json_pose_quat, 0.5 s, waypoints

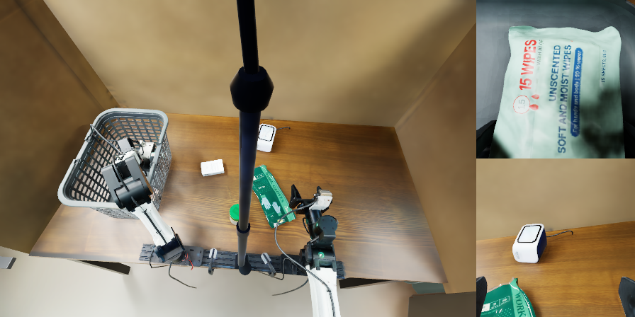R 246 -229 190, 99 12 -5, 11 -98 -19, 102. L 388 450 44, 50 -6 -87, 0 -100 6, 77. Camera -147 15 979, 54 3 -84, 8 -100 1
{"right": {"position": [0.246, -0.229, 0.190], "rotation": [0.108, -0.724, 0.024, -0.681], "gripper": 0.102}, "left": {"position": [0.388, 0.450, 0.044], "rotation": [0.031, 0.966, 0.006, 0.257], "gripper": 0.077}}

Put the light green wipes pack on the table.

{"right": {"position": [0.246, -0.229, 0.191], "rotation": [0.108, -0.723, 0.024, -0.682]}, "left": {"position": [0.394, 0.454, 0.081], "rotation": [0.034, 0.964, 0.003, 0.263], "gripper": 0.073}}
